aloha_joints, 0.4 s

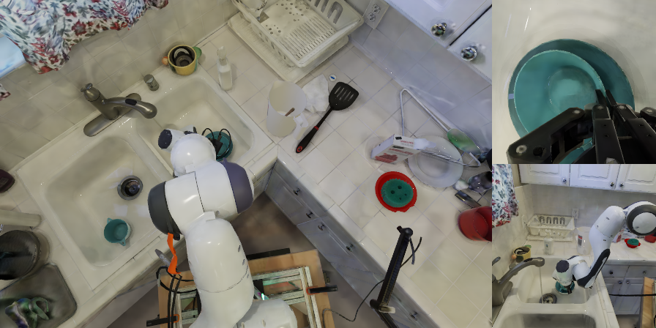R joints 6 52 2 -105 -55 148 11, 595 45 -148, 9 -38 -92, -75 58 -31, 4. Camera 198 -41 1003, 28 -5 -96, -15 -99 0
[0.109, 0.903, 0.042, -1.824, -0.957, 2.587, 0.188, 0.05]

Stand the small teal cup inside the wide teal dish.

[0.111, 0.918, 0.043, -1.805, -0.955, 2.576, 0.188, 0.00]
